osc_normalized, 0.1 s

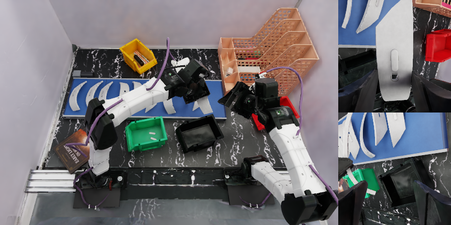R 235 -210 217, 70 30 -65, -17 -81 -56, 65. L 280 -105 216, 53 -39 -76, 13 -84 52, 45. Camera -203 36 946, 49 -2 -87, -2 -100 1

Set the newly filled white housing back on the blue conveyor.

[0.006, -0.030, -0.008, -0.049, 0.013, 0.015, -0.48, 0.031, -0.033, -0.049, 0.002, 0.001, -0.018, 1.00]
